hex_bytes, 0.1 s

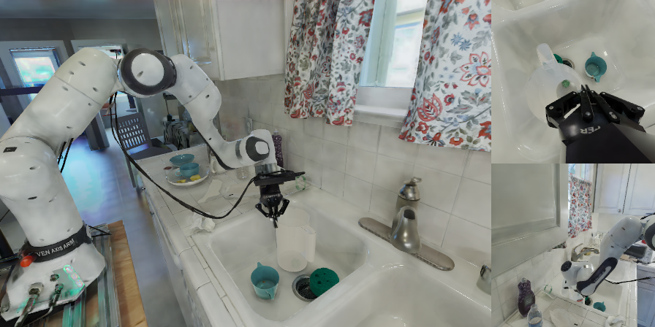R 64 546 715, 10 88 -47, -99 3 -14, 3. Camera 532, -3 39 92, 100 8 0

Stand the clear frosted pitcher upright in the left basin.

81980A7E17F98077FB97A
